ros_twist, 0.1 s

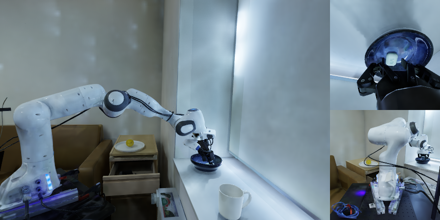R 708 -480 277, 25 -18 -95, 52 86 -2, 60. Camera -207 -845 719, 79 60 -13, 61 -80 0

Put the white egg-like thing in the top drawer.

twist: {linear: {x: 0.002, y: -0.001, z: -0.039}, angular: {x: -0.01, y: 0.01, z: -0.02}}
gripper: {position: 0.060}
